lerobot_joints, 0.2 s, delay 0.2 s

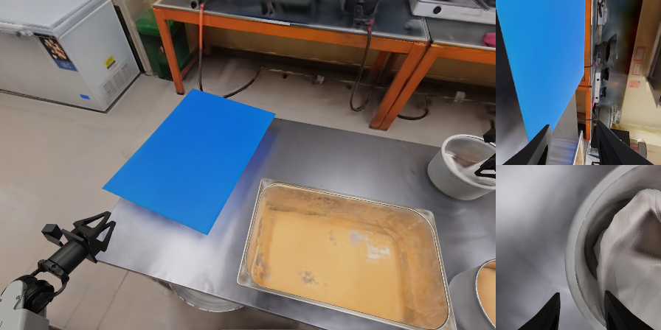R joints -49 -69 68 53 -33 -25 54, 592 -682 179, 26 18 -95, 56 -83 -1, 35. L joints -37 27 25 -109 120 35 -5, 415 435 214, 89 -38 -26, 24 -11 96, 38. Torso joints -107. Base. Head 0 55. Camera 161 59 832, 57 0 -82, 0 -100 -1
{"right_j1.pos": -49.5, "right_j2.pos": -68.8, "right_j3.pos": 68.4, "right_j4.pos": 53.3, "right_j5.pos": -33.0, "right_j6.pos": -25.1, "right_j7.pos": 54.3, "right_grip.pos": 39, "left_j1.pos": -36.7, "left_j2.pos": 27.1, "left_j3.pos": 25.0, "left_j4.pos": -109.0, "left_j5.pos": 120.1, "left_j6.pos": 35.2, "left_j7.pos": -5.4, "left_grip.pos": 42, "t1.pos": -106.5, "forward.pos": 0.0, "left.pos": 0.0, "turn_left.pos": 0.0, "pan.pos": 0.0, "tilt.pos": 55.4}

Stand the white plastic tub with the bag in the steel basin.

{"right_j1.pos": -50.5, "right_j2.pos": -63.3, "right_j3.pos": 70.5, "right_j4.pos": 47.8, "right_j5.pos": -29.3, "right_j6.pos": -27.0, "right_j7.pos": 54.3, "right_grip.pos": 40, "left_j1.pos": -36.7, "left_j2.pos": 27.1, "left_j3.pos": 25.0, "left_j4.pos": -109.0, "left_j5.pos": 120.1, "left_j6.pos": 35.2, "left_j7.pos": -5.4, "left_grip.pos": 44, "t1.pos": -106.5, "forward.pos": 0.0, "left.pos": 0.0, "turn_left.pos": -0.1, "pan.pos": 0.0, "tilt.pos": 55.5}
